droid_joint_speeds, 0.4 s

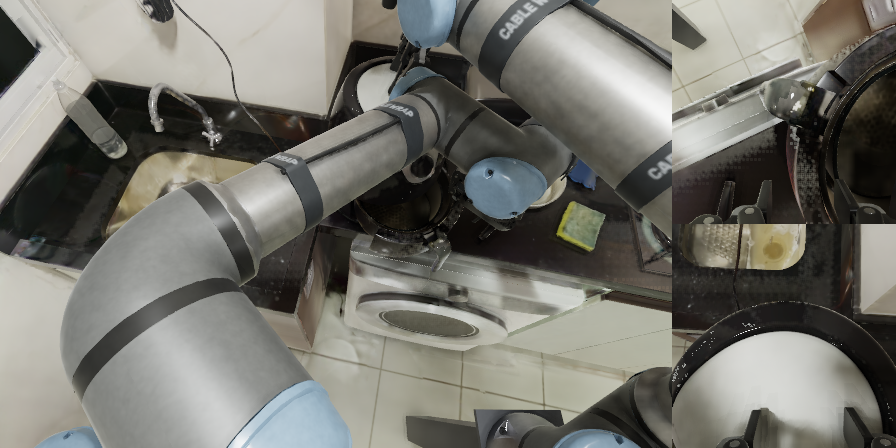R joints -63 -105 -79 -76 105 -54, 605 -109 330, 4 31 -95, 99 -13 0, 58. L joints -138 -128 -64 -78 99 -193, 431 -261 164, 11 12 -99, 57 80 16, 46. Camera 89 -4 773, 45 0 -89, 0 -100 0

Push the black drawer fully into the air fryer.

[0.00, 0.00, 0.00, 0.00, 0.00, 0.00, 0.33, 0.00, 0.00, 0.00, 0.00, 0.00, 0.00, 0.47]
